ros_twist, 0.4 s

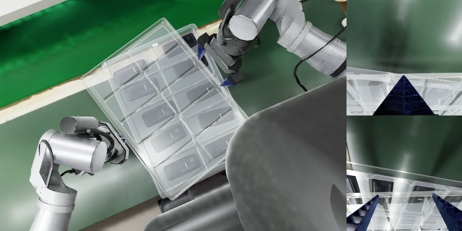R 349 -137 42, -5 20 -98, -97 -26 -1, 103. L 260 191 42, 5 -19 -98, 97 26 0, 0. Camera 145 78 899, 14 -6 -99, -39 -92 0

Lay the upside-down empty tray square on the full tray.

right_twist: {linear: {x: -0.004, y: 0.015, z: 0.023}, angular: {x: 0.00, y: 0.00, z: 0.00}}
right_gripper: {position: 0.103}
left_twist: {linear: {x: 0.004, y: -0.014, z: 0.022}, angular: {x: 0.00, y: 0.00, z: 0.00}}
left_gripper: {position: 0.000}
